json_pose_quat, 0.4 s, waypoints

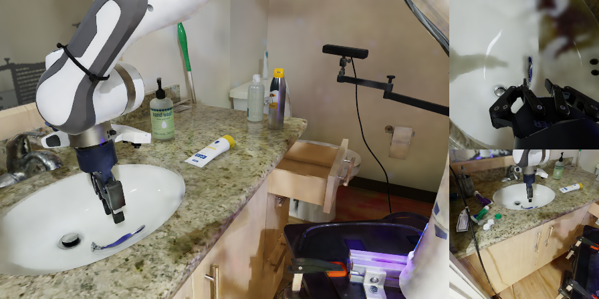R 277 564 -47, -7 -13 -99, -83 -54 13, 51. Camera -318 382 356, 91 -9 -40, -10 -100 0
{"arm": {"position": [0.277, 0.564, -0.047], "rotation": [0.074, 0.877, -0.475, 0.002], "gripper": 0.051}}

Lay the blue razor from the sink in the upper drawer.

{"arm": {"position": [0.279, 0.559, -0.110], "rotation": [0.081, 0.875, -0.474, -0.057], "gripper": 0.032}}
